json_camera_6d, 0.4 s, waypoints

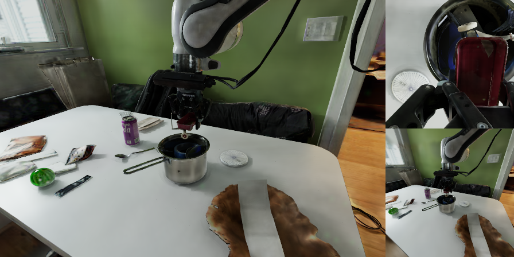R -8 -13 632, 1 89 45, -91 -17 37, 48. Camera 434, -3 -90 -43
{"arm": {"position": [-0.008, -0.013, 0.632], "rotation": [-0.409, 0.413, -0.814, -0.912, -0.173, 0.371], "gripper": 0.048}}

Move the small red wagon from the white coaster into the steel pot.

{"arm": {"position": [-0.022, -0.006, 0.629], "rotation": [-0.409, 0.404, -0.818, -0.912, -0.152, 0.381], "gripper": 0.009}}
